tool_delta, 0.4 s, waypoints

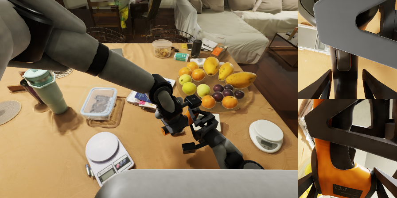R 158 438 342, -50 0 86, -19 -98 -11, 72. L 102 468 314, 33 93 17, 45 1 -89, 43. Base. Camera 591, 0 71 70, 100 0 0

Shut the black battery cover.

R499498500501500500459 L500496495501499501501 B500500500
